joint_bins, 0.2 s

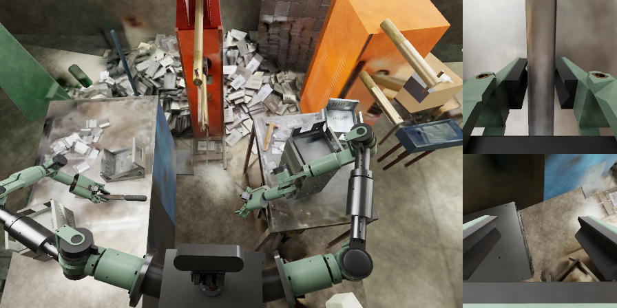R joints 5 63 -21 -115 59 31 46, 325 -82 128, 9 55 -83, 96 -25 -7, 73. L joints 24 15 23 -74 -149 51 116, 391 624 -11, -2 -45 -89, -100 1 2, 26. Camera -104 -48 1385, 49 1 -87, 3 -100 1

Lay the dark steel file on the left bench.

128 128 128 128 128 128 128 255 131 124 128 132 123 130 136 0
